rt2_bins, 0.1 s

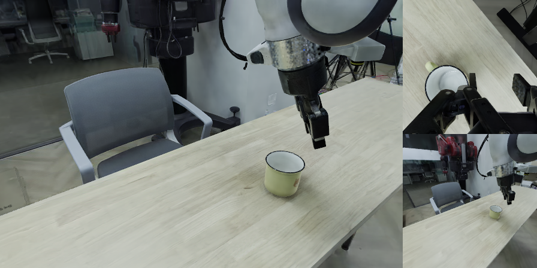R 497 -51 214, -19 -33 -93, -75 65 -7, 46. Camera 287 392 473, 69 -52 -50, -61 -79 -1

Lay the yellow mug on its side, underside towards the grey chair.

0 132 131 120 122 130 134 116
